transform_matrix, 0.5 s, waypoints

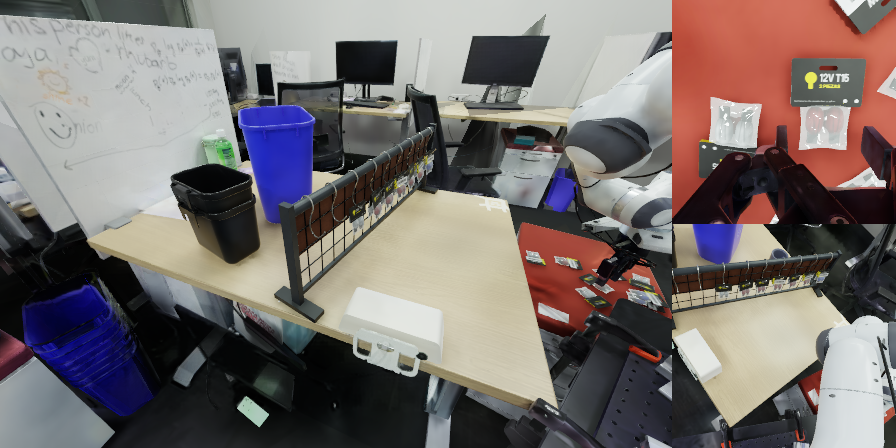R 200 -516 -145, 0 1 -100, -31 -95 -1, 58. Camera 229 513 460, 67 -51 -54, -61 -79 -1
matrix: 0.952 -0.305 -0.005 0.200 -0.305 -0.952 0.007 -0.516 -0.006 -0.005 -1.000 -0.145; gripper: 0.058

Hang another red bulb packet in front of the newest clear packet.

matrix: 0.952 -0.306 -0.004 0.199 -0.306 -0.952 0.003 -0.517 -0.004 -0.001 -1.000 -0.167
